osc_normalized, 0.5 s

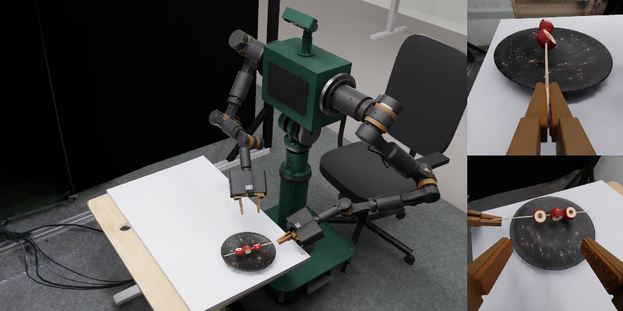R 373 174 132, 37 70 -61, 90 -44 4, 56. L 320 300 45, 88 -24 -40, -26 -97 1, 1. Camera 1208 1303 1343, -46 -68 -56, -83 56 0

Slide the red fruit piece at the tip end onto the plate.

[0.031, 0.092, -0.092, 0.038, -0.082, 0.121, -0.36, 0.037, 0.175, 0.020, -0.002, 0.073, -0.323, 1.00]
